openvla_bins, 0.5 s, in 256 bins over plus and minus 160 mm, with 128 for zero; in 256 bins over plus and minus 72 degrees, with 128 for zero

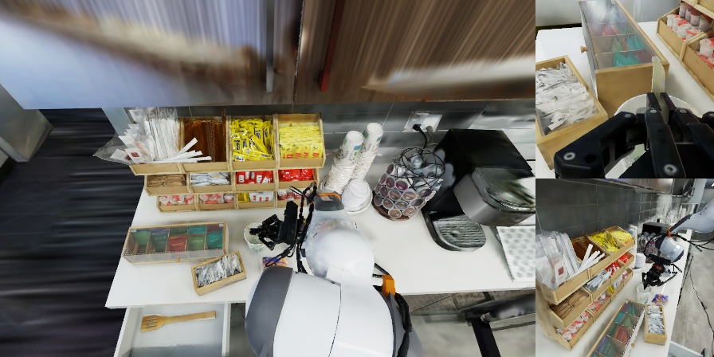R -50 191 885, -93 9 36, 17 -78 61, 8. Camera 943, 1 -61 -79

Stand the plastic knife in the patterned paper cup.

128 128 128 128 128 128 1
